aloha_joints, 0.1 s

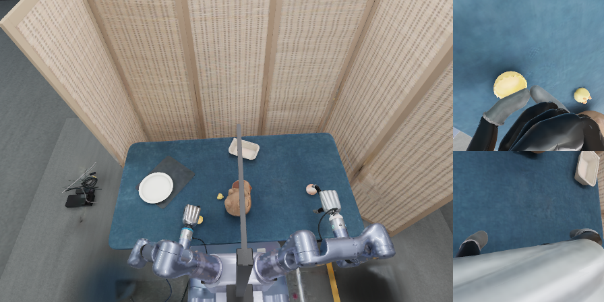R joints 3 -63 1 -96 -90 90 -11, 305 -394 237, 42 49 -77, 89 -5 46, 102, tips -9 66 143, -14 158 146, -23 84 86, -35 87 69, -52 89 61. L joints -18 -107 5 -80 74 88 67, 316 213 49, 24 -37 -90, 93 -18 32, 0, tips 20 103 100, 50 111 130, 41 86 80, 48 89 59, 62 90 47. Camera -195 16 1427, 56 1 -83, -2 -100 -3
[-0.317, -1.873, 0.081, -1.388, 1.299, 1.532, 1.163, 0.00, 0.020, 0.103, 0.100, 0.050, 0.111, 0.130, 0.041, 0.086, 0.080, 0.048, 0.089, 0.059, 0.062, 0.090, 0.047, 0.058, -1.108, 0.012, -1.683, -1.577, 1.570, -0.196, 1.00, -0.009, 0.066, 0.143, -0.014, 0.158, 0.146, -0.023, 0.084, 0.086, -0.035, 0.087, 0.069, -0.052, 0.089, 0.061]

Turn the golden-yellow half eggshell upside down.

[-0.318, -1.855, 0.078, -1.404, 1.295, 1.522, 1.111, 0.40, 0.023, 0.102, 0.106, 0.050, 0.116, 0.132, 0.041, 0.086, 0.080, 0.048, 0.089, 0.059, 0.062, 0.090, 0.047, 0.058, -1.108, 0.012, -1.683, -1.577, 1.570, -0.196, 1.00, -0.009, 0.066, 0.143, -0.014, 0.158, 0.146, -0.023, 0.084, 0.086, -0.035, 0.087, 0.069, -0.052, 0.089, 0.061]
